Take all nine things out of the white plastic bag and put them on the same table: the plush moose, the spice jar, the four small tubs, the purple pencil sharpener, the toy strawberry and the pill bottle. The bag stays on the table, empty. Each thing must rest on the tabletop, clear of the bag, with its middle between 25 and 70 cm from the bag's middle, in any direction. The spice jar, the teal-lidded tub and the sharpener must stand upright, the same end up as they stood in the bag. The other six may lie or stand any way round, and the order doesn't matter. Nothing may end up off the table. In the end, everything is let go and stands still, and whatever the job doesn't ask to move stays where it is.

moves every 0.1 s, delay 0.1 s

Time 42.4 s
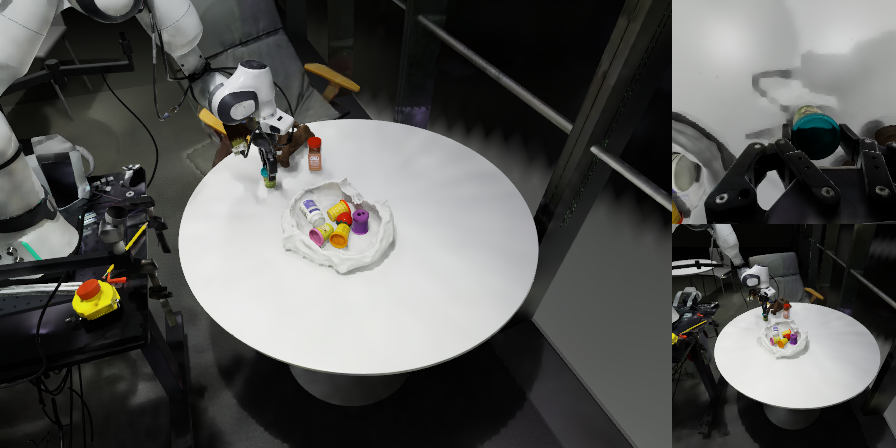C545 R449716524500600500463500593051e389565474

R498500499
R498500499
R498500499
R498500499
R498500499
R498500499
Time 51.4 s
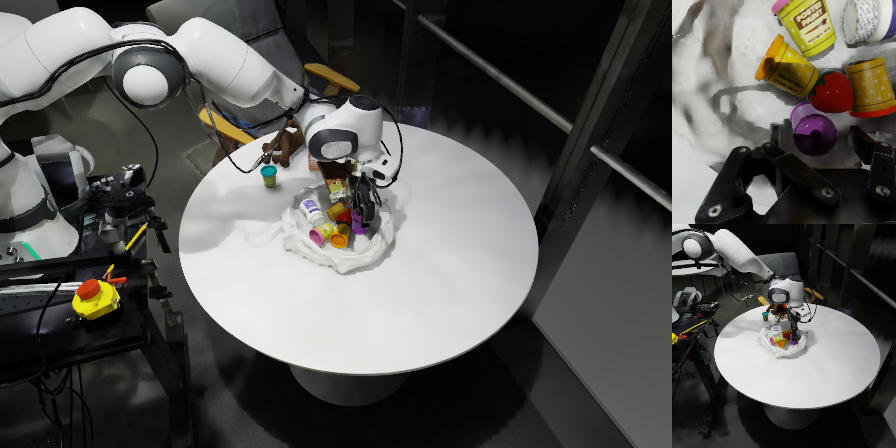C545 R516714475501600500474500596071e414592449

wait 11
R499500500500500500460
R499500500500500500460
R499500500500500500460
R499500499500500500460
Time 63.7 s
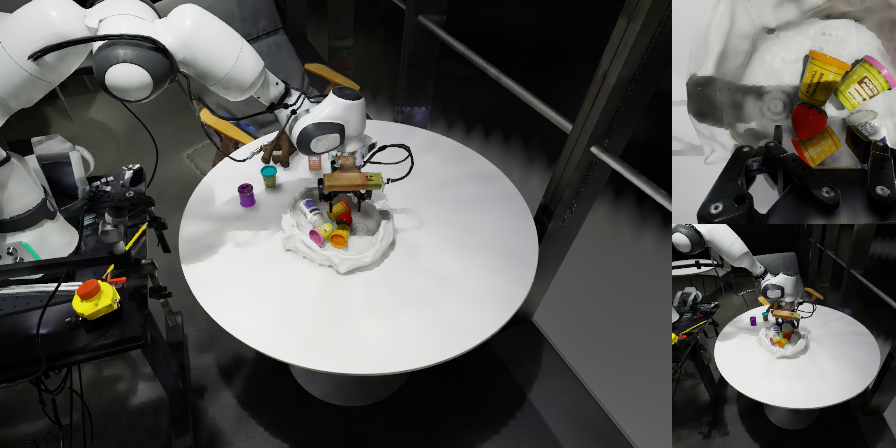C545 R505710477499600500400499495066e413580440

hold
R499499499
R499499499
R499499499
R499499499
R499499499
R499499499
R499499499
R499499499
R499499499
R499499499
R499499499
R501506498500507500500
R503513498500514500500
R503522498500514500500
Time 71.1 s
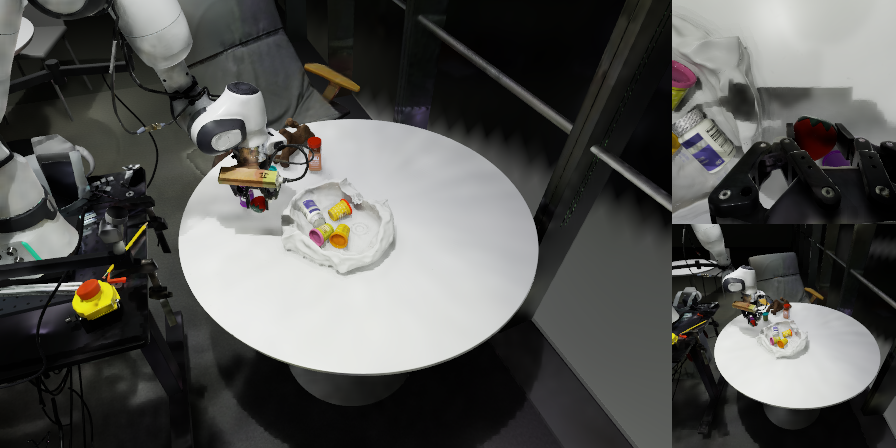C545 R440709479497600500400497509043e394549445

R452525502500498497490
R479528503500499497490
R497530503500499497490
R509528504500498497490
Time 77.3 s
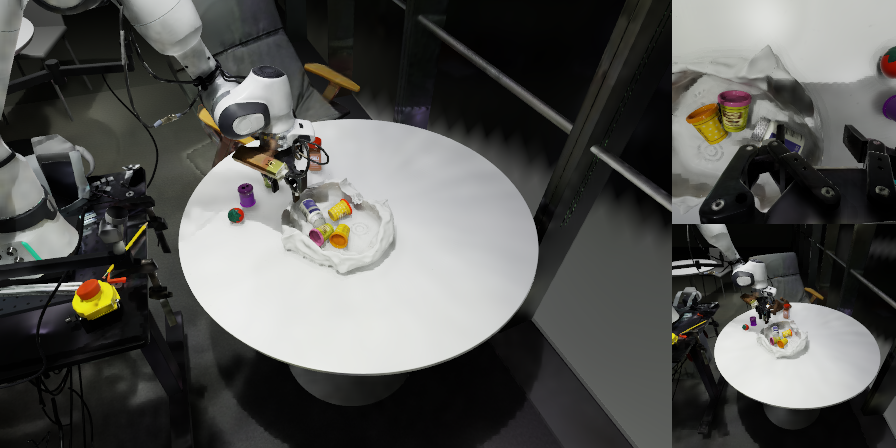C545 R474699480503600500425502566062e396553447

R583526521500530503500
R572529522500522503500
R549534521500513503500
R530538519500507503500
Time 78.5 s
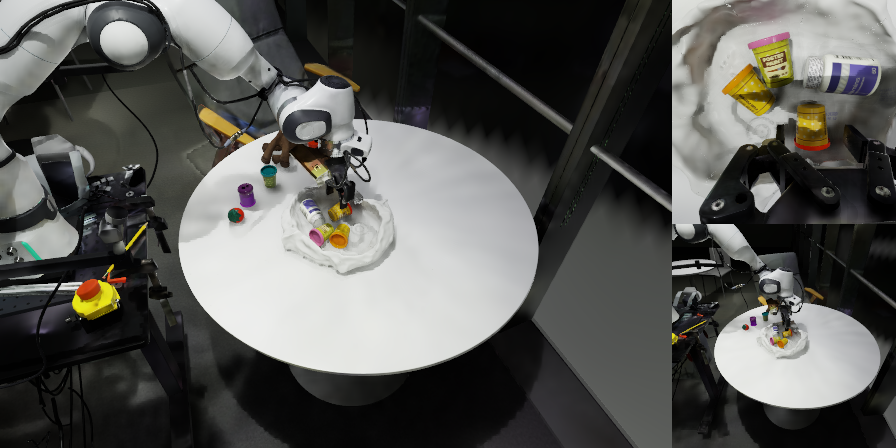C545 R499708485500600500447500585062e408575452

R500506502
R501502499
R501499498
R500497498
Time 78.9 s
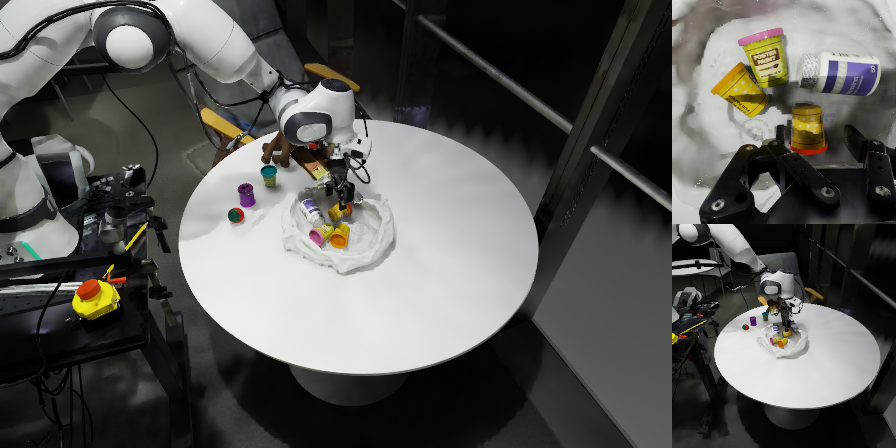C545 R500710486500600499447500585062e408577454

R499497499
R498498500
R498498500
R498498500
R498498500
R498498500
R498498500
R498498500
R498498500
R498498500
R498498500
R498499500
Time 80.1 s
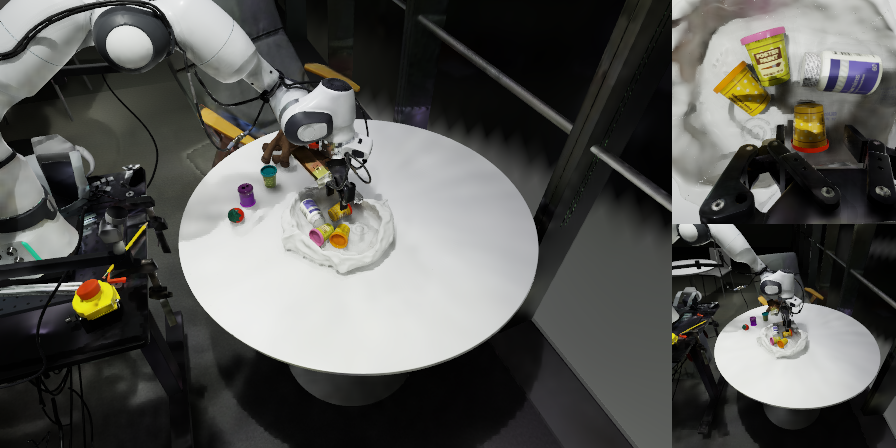C545 R500710486500600499447501585062e408577453

R498500500
R498500499
hold
hold
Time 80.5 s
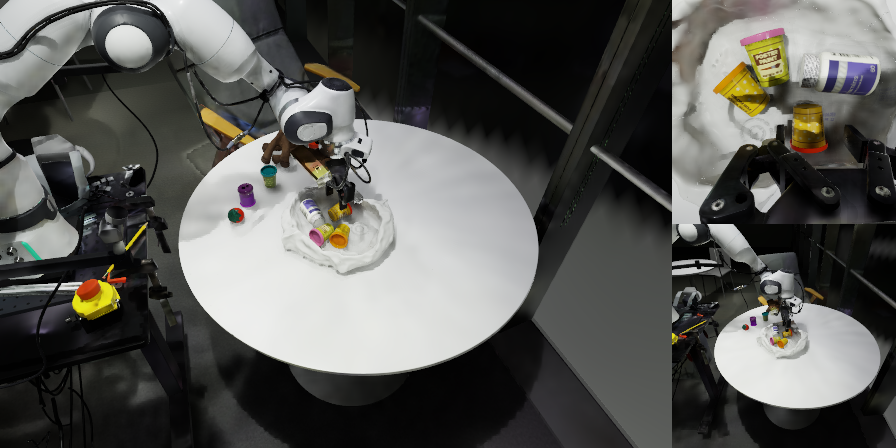C545 R499710485499600499447500585062e408576453

hold
hold
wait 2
R503506502500497499500
R506510503500494499500
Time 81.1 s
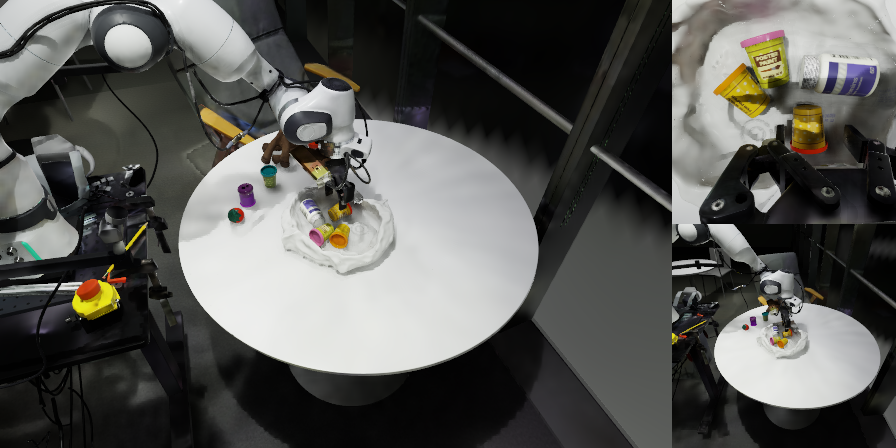C545 R499709485499600500446500584062e408576453

R507519503500494499500
R508528503500496499500
R509533502
R511534502
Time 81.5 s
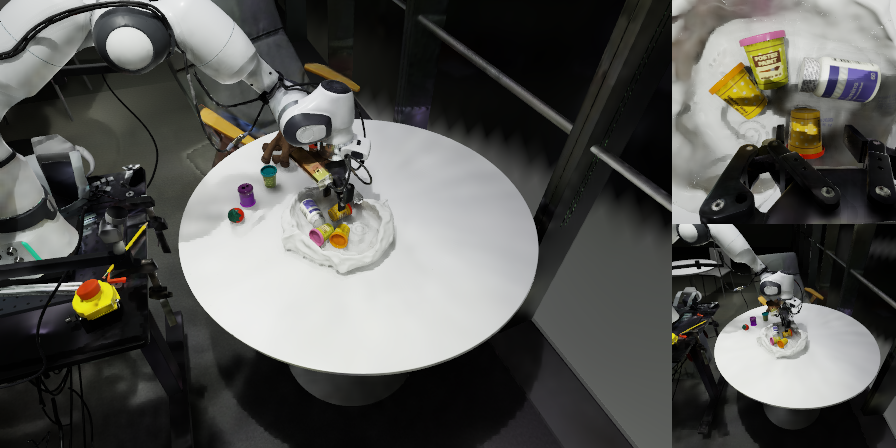C545 R498713486497600500442499582062e409578453

R511530502
R510526502500499497500
R511519502500499497500
R511513503500499497500
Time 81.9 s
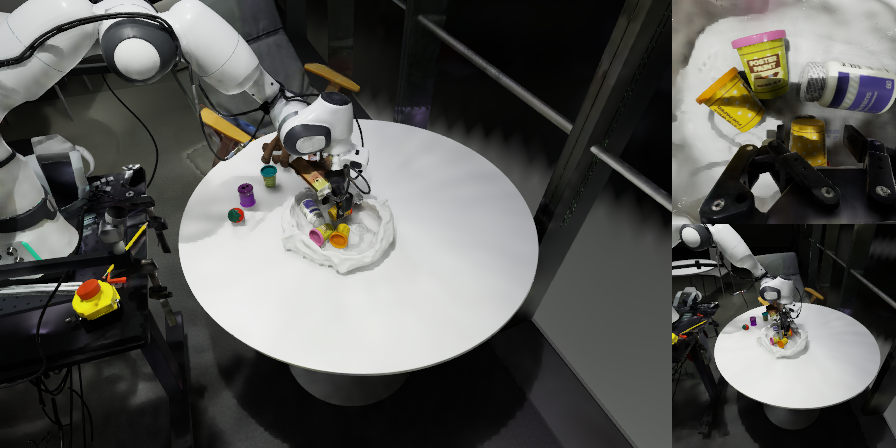C545 R497719485497600499442499582062e410582453

R512510503500500497500
R512508503500500497500
R512508503500500497500
R512509503
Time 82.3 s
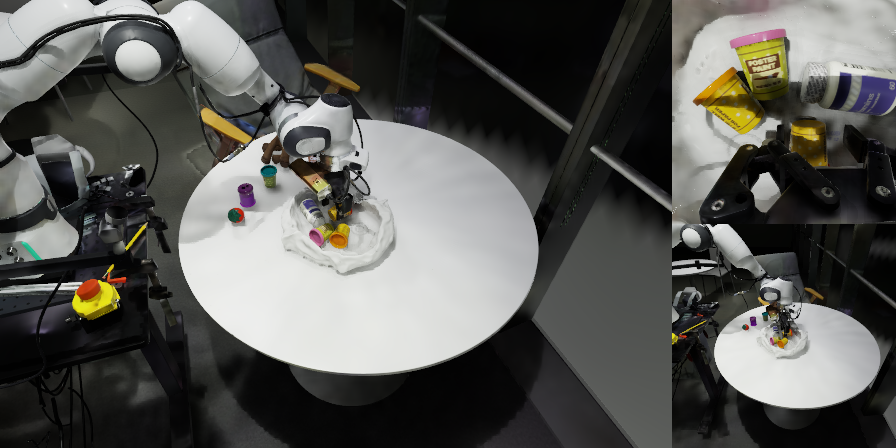C545 R497719485498600500442499581062e410583454

R510509502
R507508501
R505505500
R503501499
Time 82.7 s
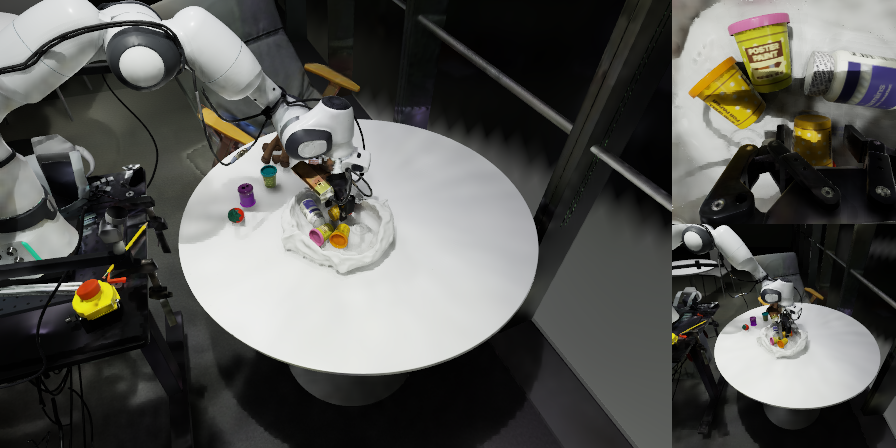C545 R500722486499600500442500581062e411585454

R501498499
R500497499
R499498499
R498498499
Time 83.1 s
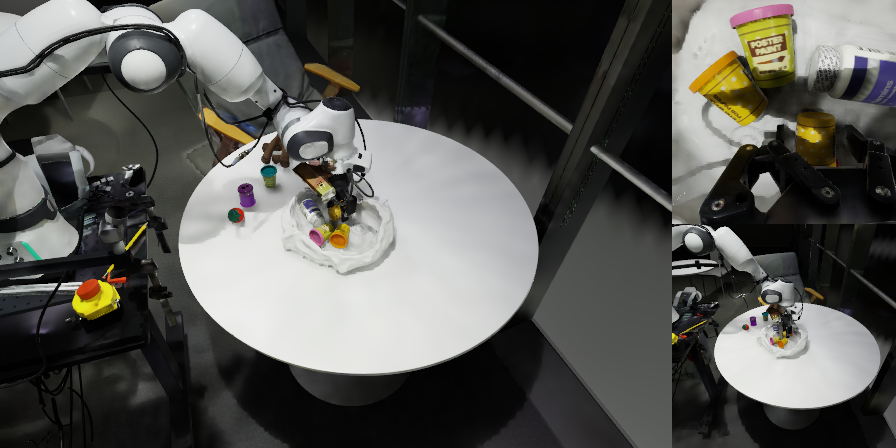C545 R501722486500600500441500581062e411586454

R497498499
R497498499
R497498499
R497498499
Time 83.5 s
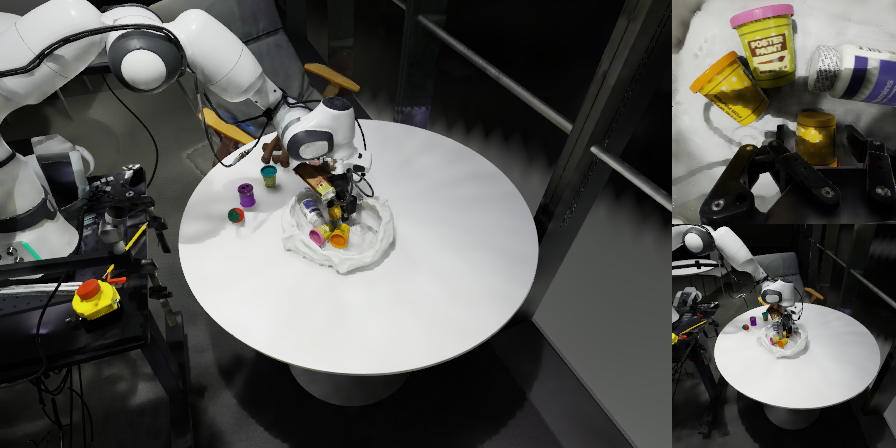C545 R501722486500600500442500581062e411586454

R497498499
R497498499
R497498499
R497498499
R497498499
R498498499
R498498500
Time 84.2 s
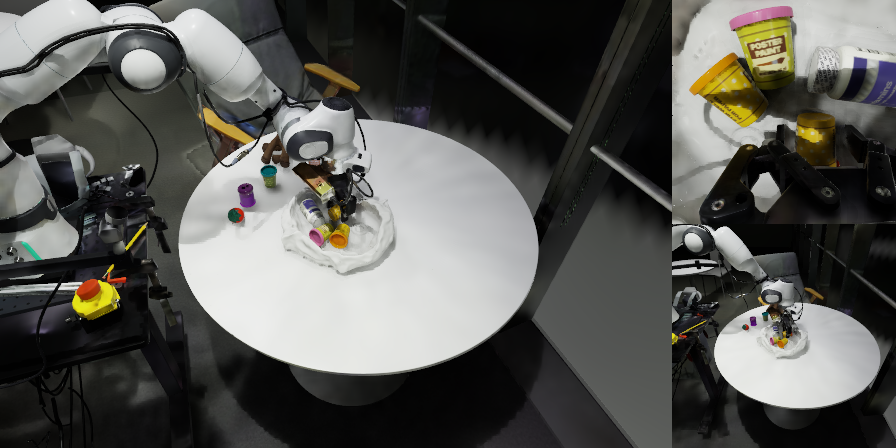C545 R500722486500600500442500582062e411586454

hold
hold
hold
hold
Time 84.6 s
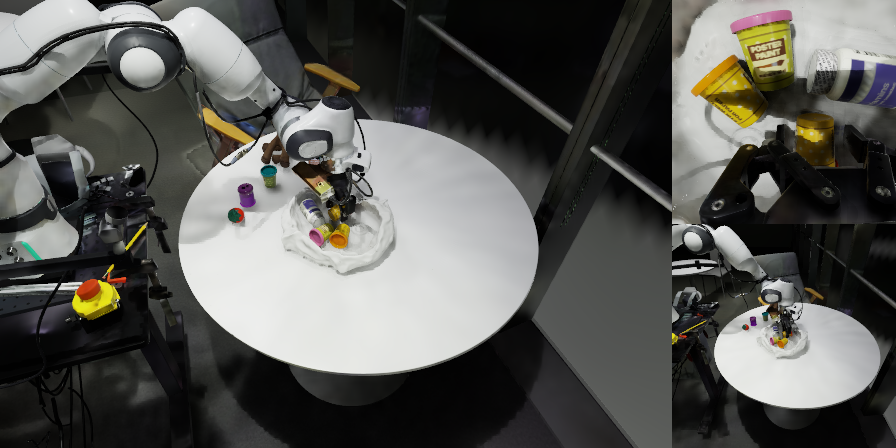C545 R500721486500600500442500582062e411585454

hold
R500501500500500500460
R501501501500500500460
R501501501500500500460
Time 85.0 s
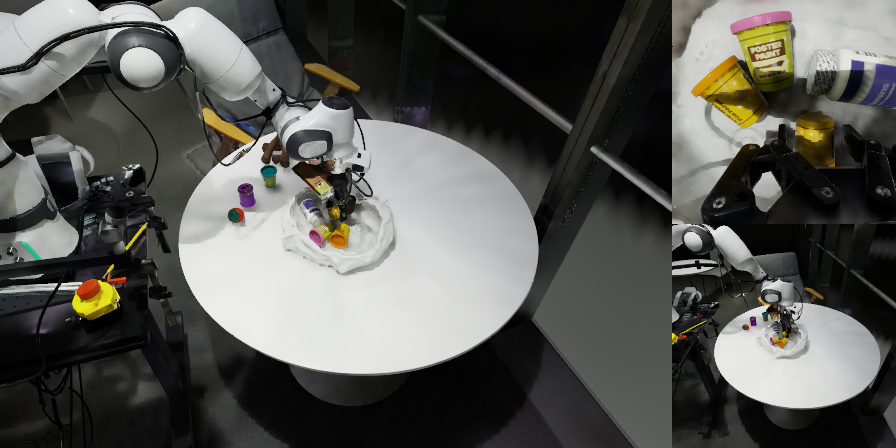C545 R500721486500600500442500582049e411585454

R501501501500500500460
R501501501500500500460
R501501501500500500460
R501501501500500500460
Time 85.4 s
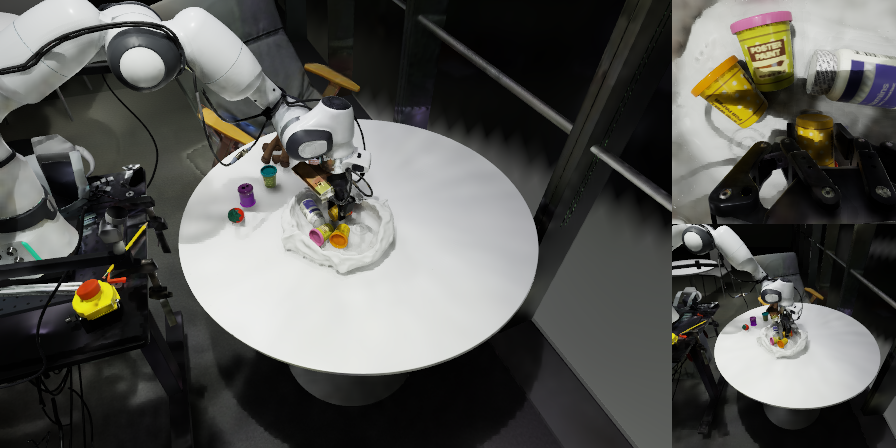C545 R500721486500600500442500582042e411585454

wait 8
R501492499
R500483499
R496461497
R492441495
R466438484
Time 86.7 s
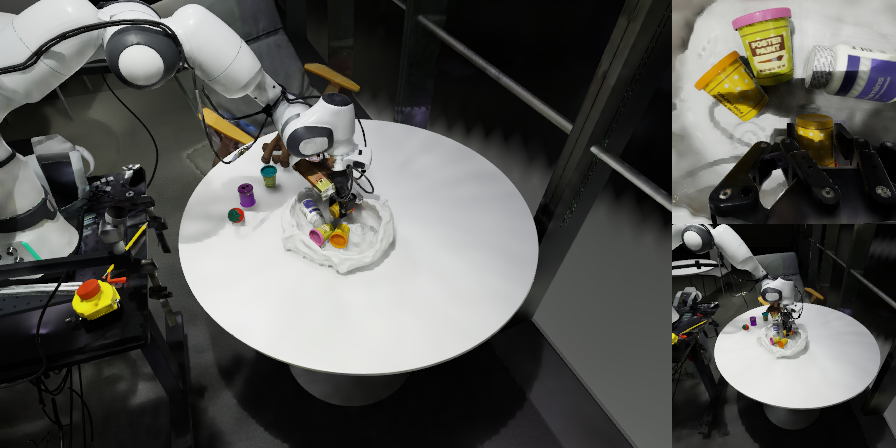C545 R501716487501600500442500581042e409580453

R439444472
R413465461
R400483455
R394495452
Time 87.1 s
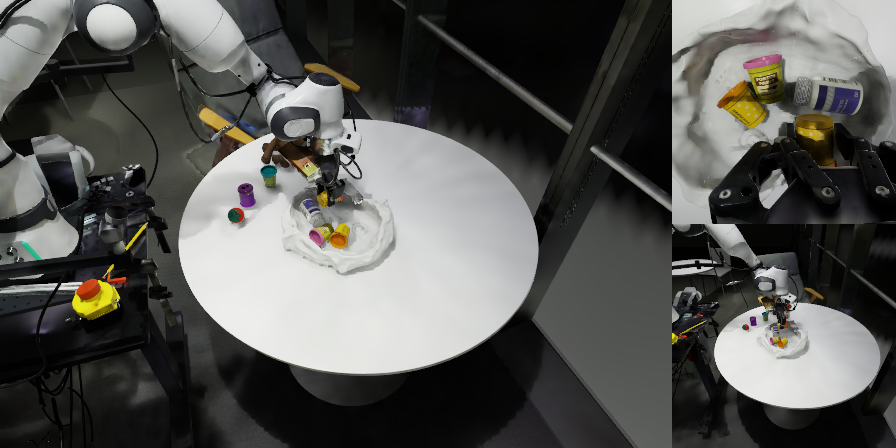C545 R486705480499600500443500582042e403564451

R394499450
R397498451
R400495451501498498490
R405496453501498497490
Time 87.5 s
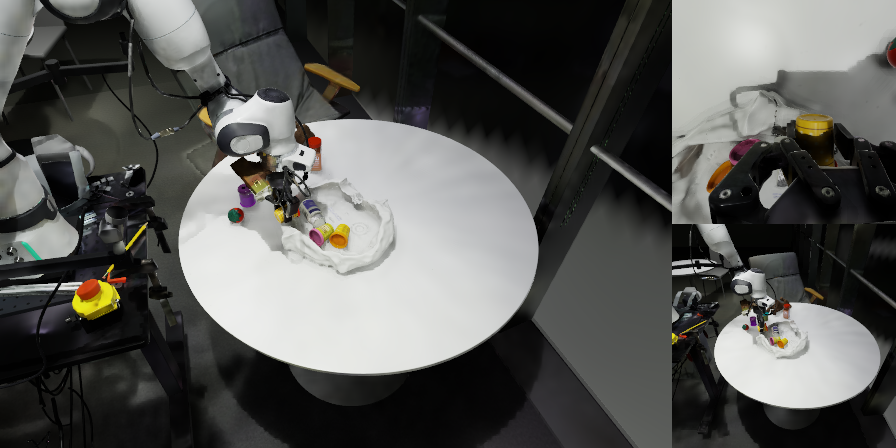C545 R457709468497600499443500582042e396552447

R410497455501498497490
R428508463502498497490
R446518470502498497490
R470521481502498497490
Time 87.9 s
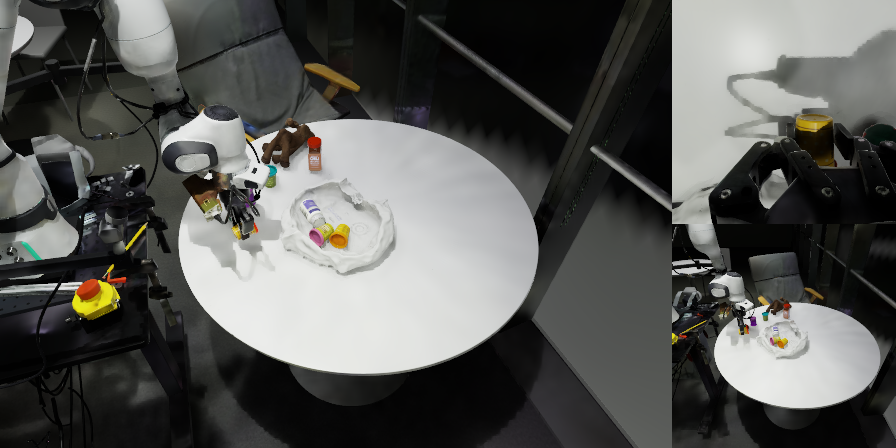C545 R433714457497600499443500582042e393548445

R488523489502498497490
R499521495501498497490
R504518497501498497490
R506512499501498497490
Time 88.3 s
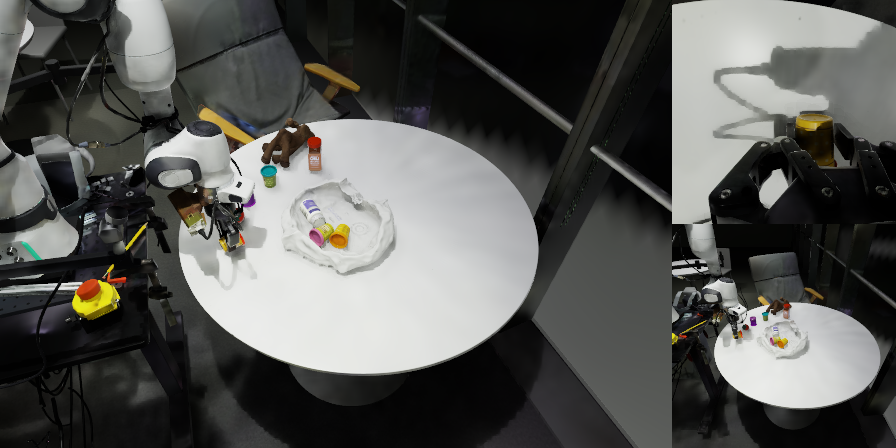C545 R428720455497600499443500583042e396552445

R507506499502498497490
R507502499502498497490
R507501499501498497490
R506501498501498497490
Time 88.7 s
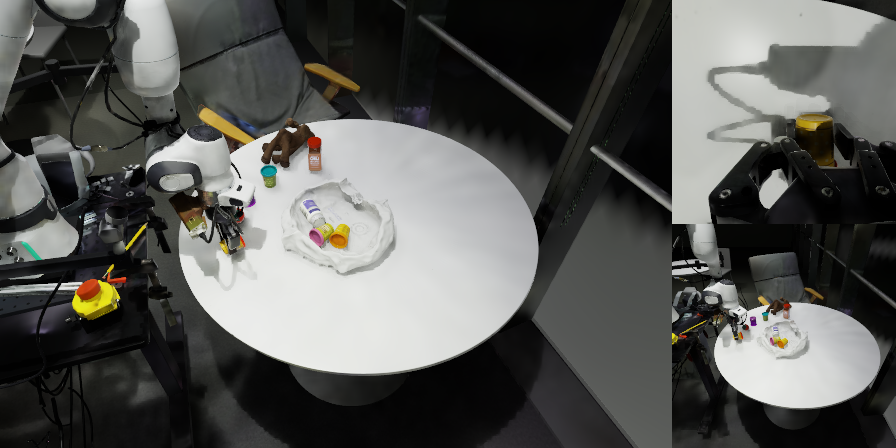C545 R428721455498600499443500582042e398554446

R506501498501498498490
R504501497
R503500497
R502500498
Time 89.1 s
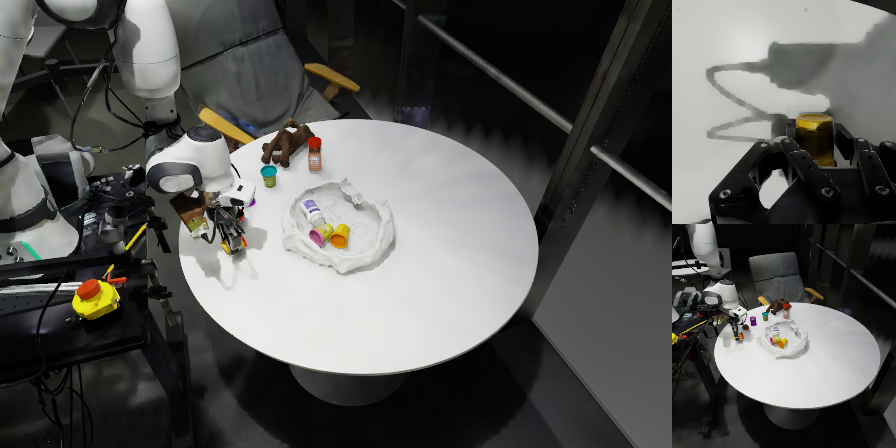C545 R430722455499600500442500581042e398554445

hold
hold
hold
hold
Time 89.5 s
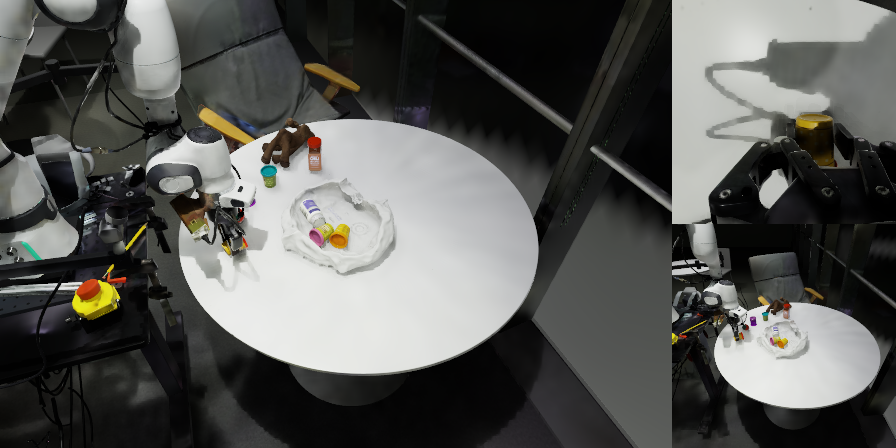C545 R430722454500600500442500581042e398554445

R499500501500500500524
R499500501500500500524
R499500501500500500524
R500500500500500500517
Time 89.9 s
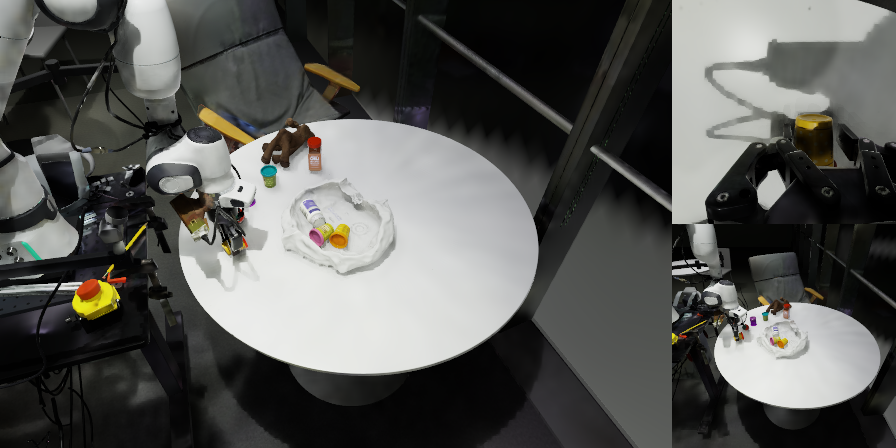C545 R430722455500600500442500581058e398554445

R500499500500500499508
hold
hold
hold
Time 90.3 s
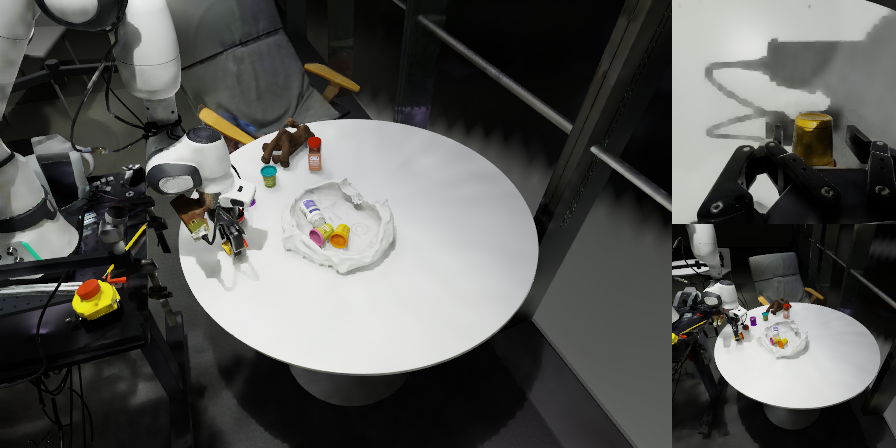C545 R430722455500600500442500581066e399554445

hold
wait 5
R500490499
R499481499
R506460503500498500500
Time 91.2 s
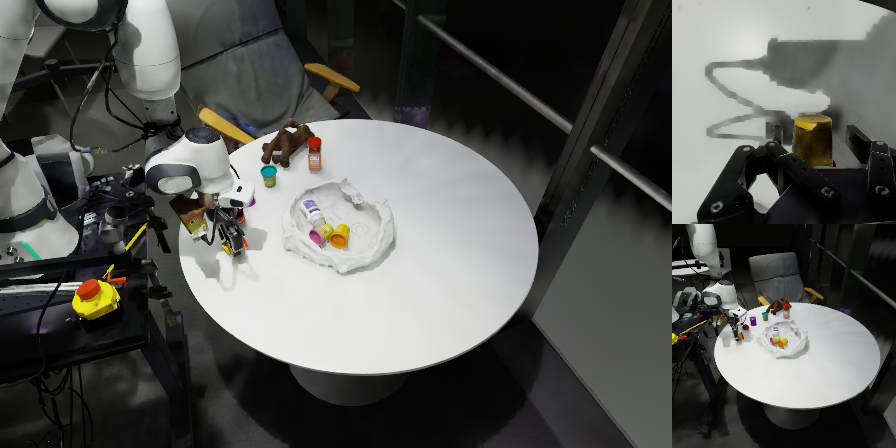C545 R430721455500600500442500581066e397552445

R512441506500495501500
R531444516499481501500
R547454524499468502500
R554471527499458502500
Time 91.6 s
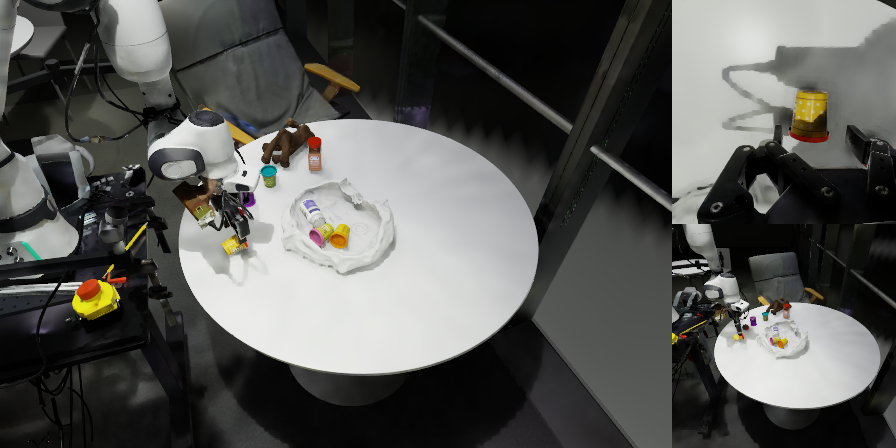C545 R438709459502600501431500572066e392546443

R558487526498453502500
R557497523498451502500
R557504520498450502500
R558507520498450502500
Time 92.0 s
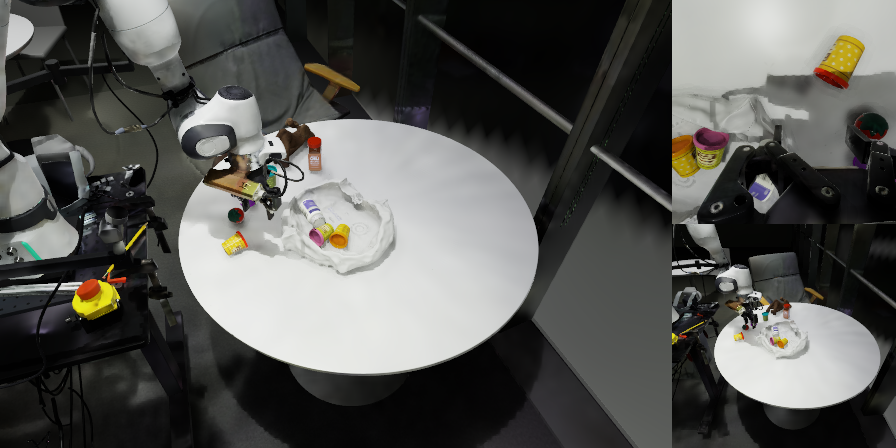C545 R453703469502600501405501531066e392546441

R559509520498450502500
R564508523498450502500
R568508525498451501500
R566511523499460501500
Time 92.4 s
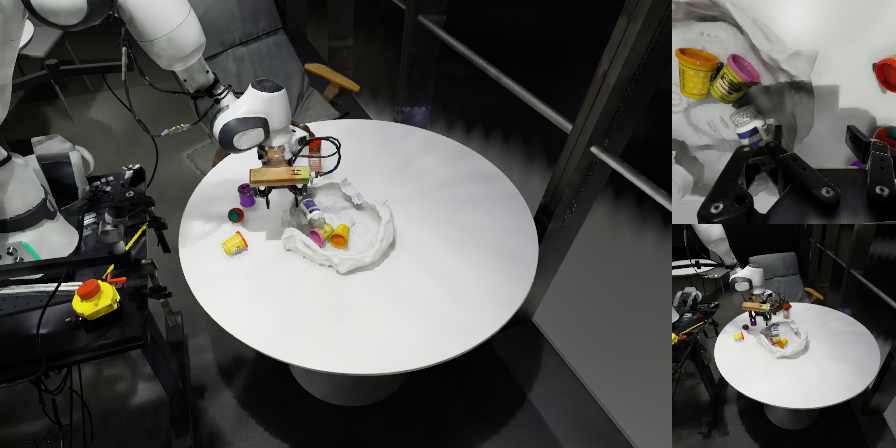C545 R469704477501600501402501480066e399554439

R562516520499469501500
R546522512498481501500
R532526505498490501500
R520521499498495501500
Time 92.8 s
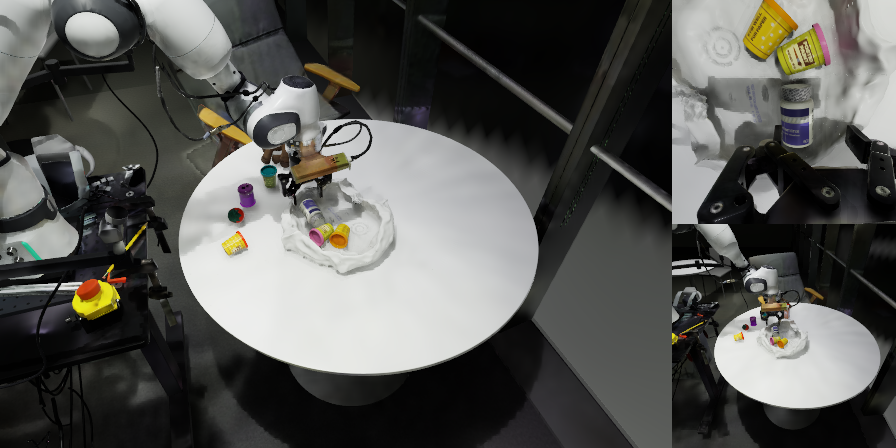C545 R482707483501600502410502457066e406563439

R513513496498497501500
R510505494497498501500
R508500494497498501500
R507499493497499501500
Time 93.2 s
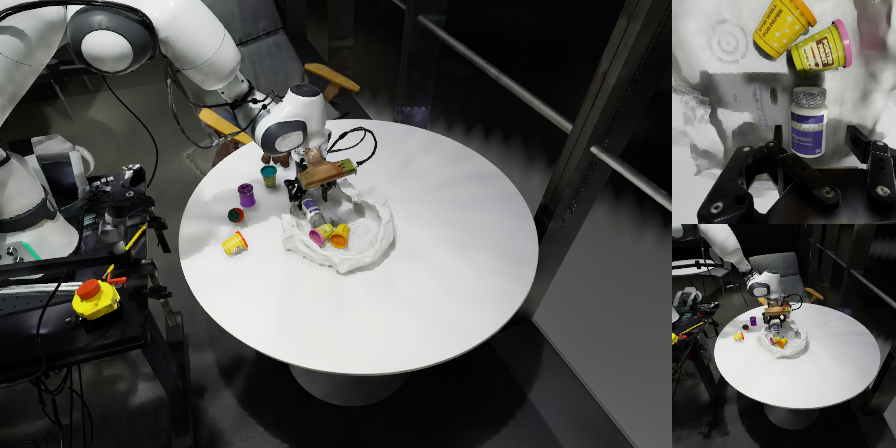C545 R484711484501600502410501456066e408567440

R506499493497499501500
R505501494
R503502496
R501502498
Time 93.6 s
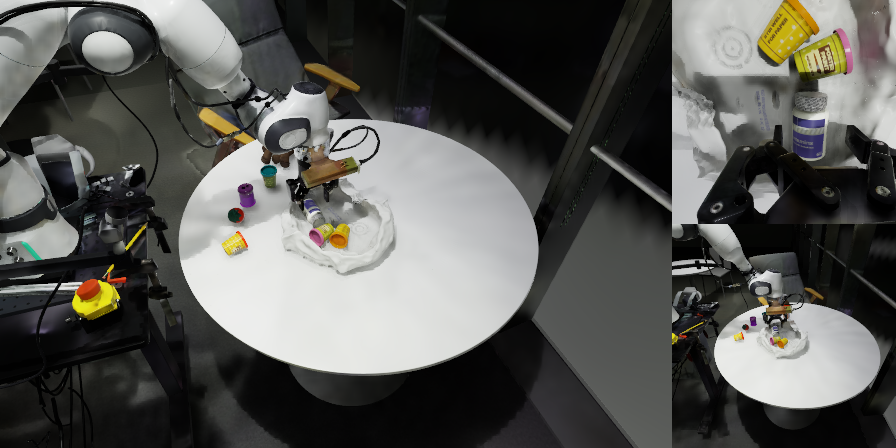C545 R485710482500600500411500454066e408568439

hold
hold
hold
hold
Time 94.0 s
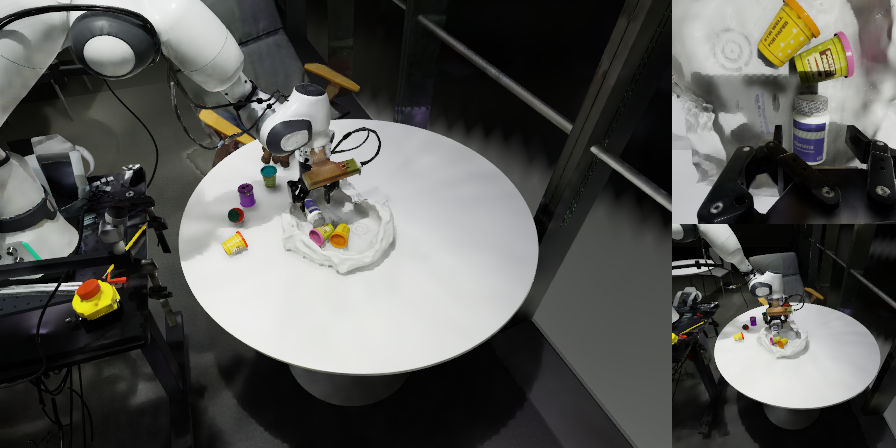C545 R485711482500600500411499455066e409568439

hold
hold
hold
hold
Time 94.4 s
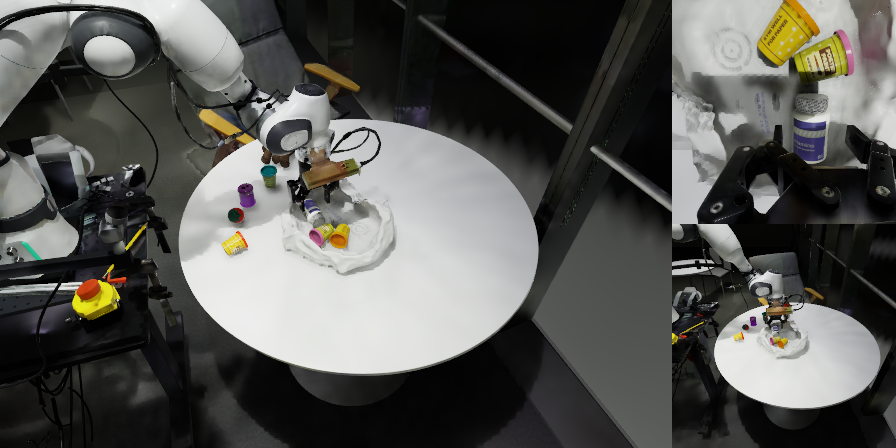C545 R485711483500600500411500455066e409569439

R502505501
R503512504500499500500
R503520504
R503527505
R501527504
R500524503
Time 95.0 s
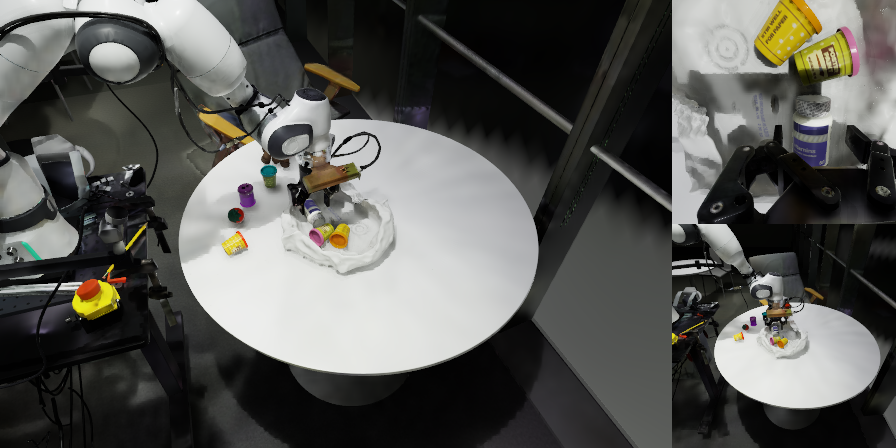C545 R484716483498600500411498455066e410572439

R502516503
R504509503
R506505503500500497500
R506503503500500497500
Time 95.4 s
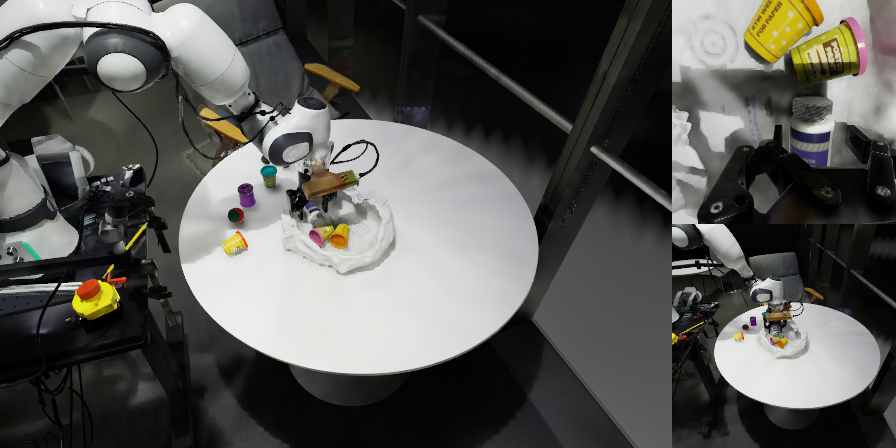C545 R483719483497600500411497455066e412574439

R505503503500499497500
R505503502500499497500
R504503501
R503503501
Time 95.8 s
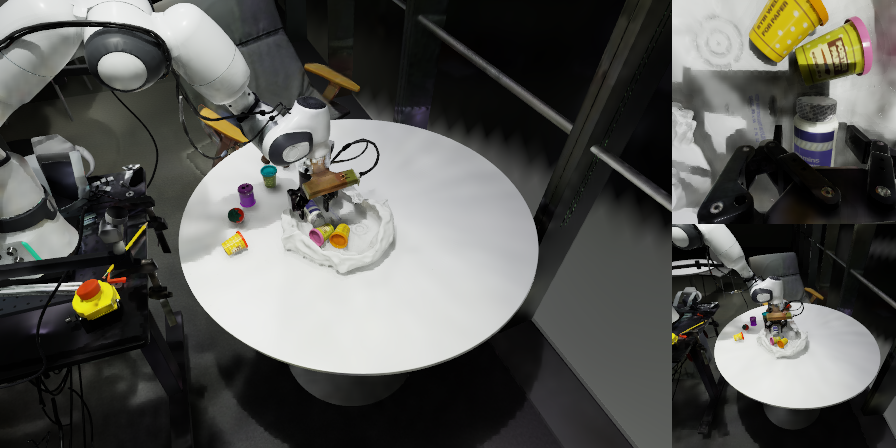C545 R484720483499600500411499454066e411575440

R501502500
hold
hold
hold
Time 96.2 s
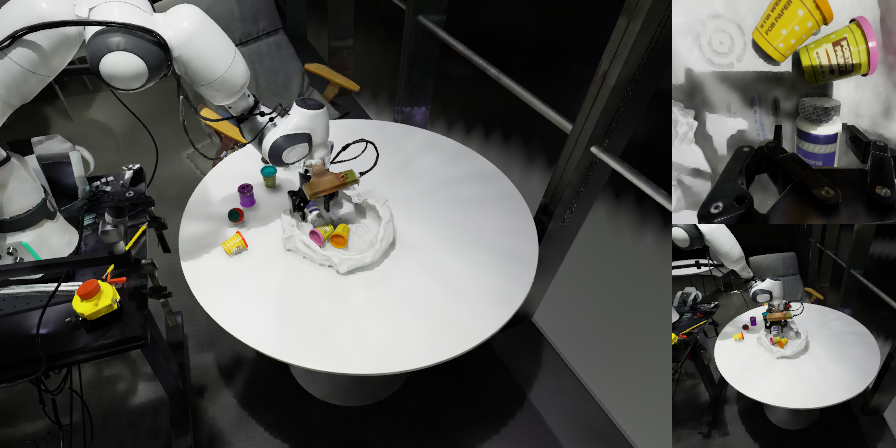C545 R485720483500600499411500454066e411575441

hold
hold
R500499500501500500460
R500499500501500500460
R499499500500500500460
